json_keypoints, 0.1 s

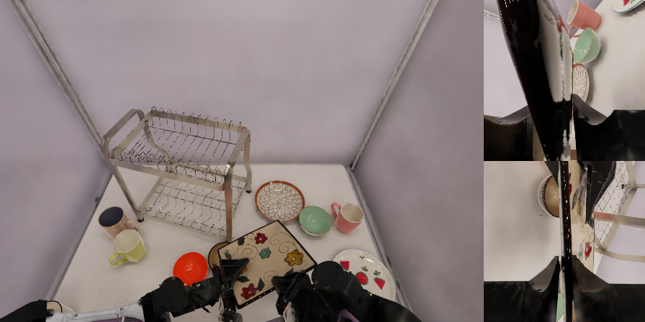R 131 -133 264, 30 75 -59, 59 34 73, 9. L 186 -63 211, 29 -96 -4, -43 -10 -90, 21. Camera -51 -56 877, 69 1 -72, 1 -100 0
{"right": {"points": [95.8, -222.7, 335.1, 122.6, -137.9, 253.1, 140.0, -127.8, 274.6]}, "left": {"points": [150.4, 51.3, 215.3, 176.8, -65.4, 192.9, 194.4, -61.3, 229.2]}}

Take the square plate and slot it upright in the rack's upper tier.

{"right": {"points": [96.1, -221.7, 335.2, 125.3, -135.3, 256.6, 137.2, -128.4, 271.1]}, "left": {"points": [150.3, 50.1, 218.4, 181.0, -65.7, 206.3, 189.5, -63.5, 224.2]}}
